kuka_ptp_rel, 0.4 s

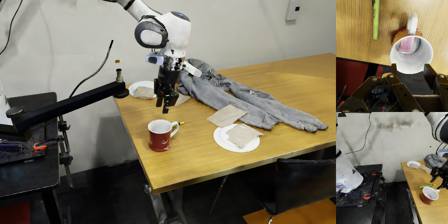R joints 25 40 -38 -106 27 126 141, 581 -104 166, -17 -1 -98, 20 -98 -3, 46. Camera 281 -1011 779, 28 79 -55, 95 -33 1

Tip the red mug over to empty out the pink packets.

PTP_REL {A1 0.25, A2 0.10, A3 -0.27, A4 -0.10, A5 0.40, A6 0.14, A7 -0.31}
GRIP(45.5)
